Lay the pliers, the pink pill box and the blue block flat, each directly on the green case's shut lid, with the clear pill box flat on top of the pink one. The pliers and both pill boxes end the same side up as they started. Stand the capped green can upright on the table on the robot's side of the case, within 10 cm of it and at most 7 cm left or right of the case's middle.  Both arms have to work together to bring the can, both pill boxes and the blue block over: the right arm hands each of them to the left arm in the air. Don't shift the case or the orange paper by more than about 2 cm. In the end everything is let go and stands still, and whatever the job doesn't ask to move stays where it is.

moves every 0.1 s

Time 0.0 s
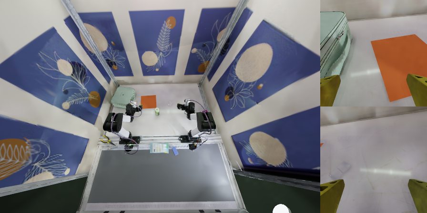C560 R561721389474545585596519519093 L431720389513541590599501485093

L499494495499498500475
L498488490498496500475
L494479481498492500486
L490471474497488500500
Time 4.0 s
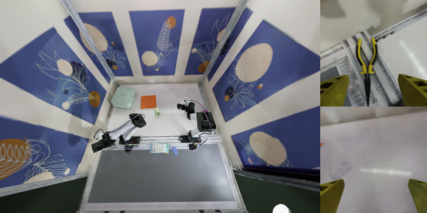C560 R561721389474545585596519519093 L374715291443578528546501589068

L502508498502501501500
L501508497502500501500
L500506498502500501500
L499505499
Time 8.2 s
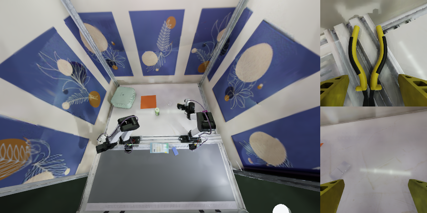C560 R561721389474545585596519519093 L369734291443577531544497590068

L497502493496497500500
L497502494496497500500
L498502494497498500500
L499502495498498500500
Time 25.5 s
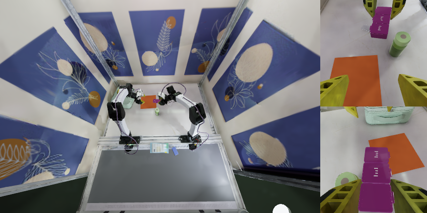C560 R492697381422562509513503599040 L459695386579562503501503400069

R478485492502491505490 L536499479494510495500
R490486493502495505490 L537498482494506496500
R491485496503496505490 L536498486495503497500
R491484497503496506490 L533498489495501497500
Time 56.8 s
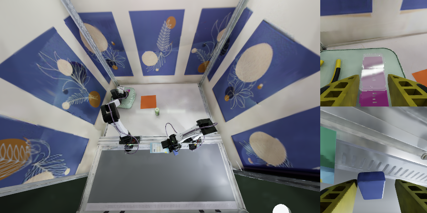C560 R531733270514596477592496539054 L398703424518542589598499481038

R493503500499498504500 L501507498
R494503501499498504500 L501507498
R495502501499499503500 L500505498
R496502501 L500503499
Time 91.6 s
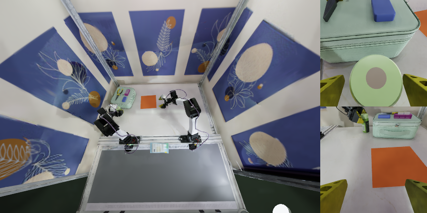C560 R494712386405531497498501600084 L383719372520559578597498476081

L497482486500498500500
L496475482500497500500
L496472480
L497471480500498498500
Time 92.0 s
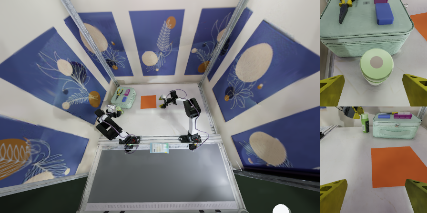C560 R494712386405531497498501600084 L381713366516559579598500481081

L497469481500499498500
L499468481500499498500
L502476488
L505485495501503497500
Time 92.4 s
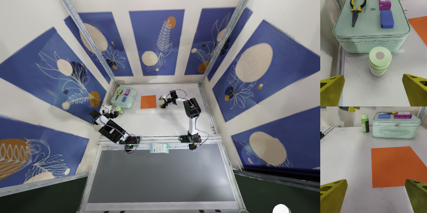C560 R494712386405531497498501600084 L378704360511560579599501486081

L506493500501504496500
L504494502502503497500
L501493503502502498500
L500493504502502499500
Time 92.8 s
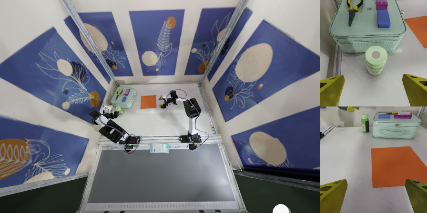C560 R494712386405531497498501600084 L380704359513560579599499484081

L500494503502502499500
L500497502
hold
L500502500
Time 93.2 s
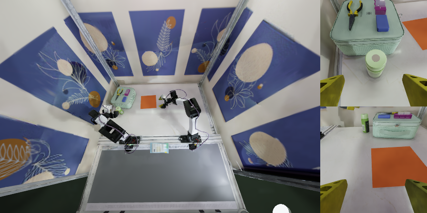C560 R494712386405531497498501600084 L380703360515559579598499482081

L500502500
hold
hold
hold
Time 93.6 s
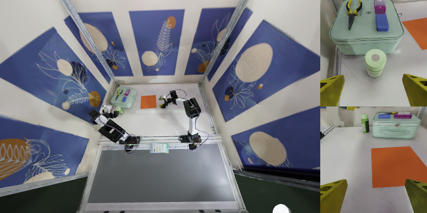C560 R494712386405531497498501600084 L380703360515559579598498482081

hold
hold
hold
hold
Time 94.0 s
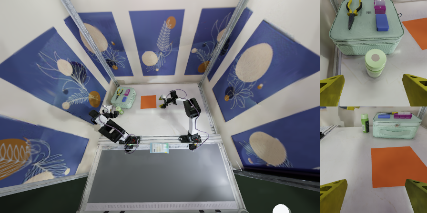C560 R494712386405531497498501600084 L380703360515559579598498482081

hold
hold
hold
hold
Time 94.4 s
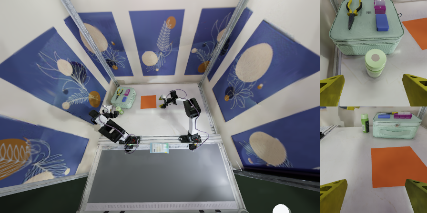C560 R494712386405531497498501600084 L380703360515559579598498482081

done
